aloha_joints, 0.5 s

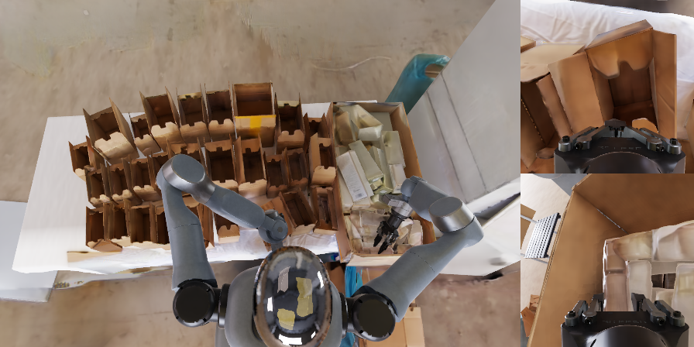R joints -148 -44 53 62 55 22 -83, 255 -416 129, -68 29 -68, 74 21 -64, 38. L joints 147 71 -82 -120 23 41 60, 359 25 151, 41 -1 -91, -24 96 -11, 0. Camera 4 54 1440, 39 3 -92, 7 -100 0
[2.567, 1.246, -1.437, -2.103, 0.409, 0.714, 1.040, 0.00, -2.576, -0.760, 0.928, 1.086, 0.967, 0.381, -1.444, 0.36]

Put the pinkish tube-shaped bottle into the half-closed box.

[2.806, 1.272, -1.456, -2.009, 0.882, 0.681, 1.301, 0.00, -2.568, -0.795, 0.847, 1.100, 1.017, 0.418, -1.397, 0.21]
